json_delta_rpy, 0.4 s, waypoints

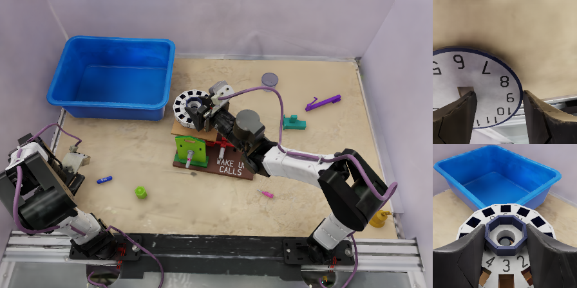R 350 58 250, 69 72 7, 72 -69 0, 45. L 125 467 27, -9 3 -100, -34 -94 0, 52. Camera -158 -1 963, 47 0 -88, 2 -100 2

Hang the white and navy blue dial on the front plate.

{"right": {"position": {"x": -3.0, "y": 1.3, "z": -4.6}, "rotation": {"roll": -0.1, "pitch": 0.1, "yaw": 0.4}, "grip": 0.34}, "left": {"position": {"x": 0.0, "y": -1.1, "z": 9.8}, "grip": 0.43}}
